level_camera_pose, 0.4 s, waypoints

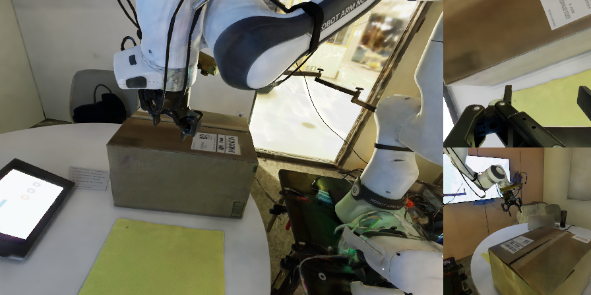R -86 248 462, -7 90 44, 92 23 -33, 72. Camera 628, 8 52 85, 99 -15 0
R479562366493590544592523467072

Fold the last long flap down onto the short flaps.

R480563366493590543592522469086
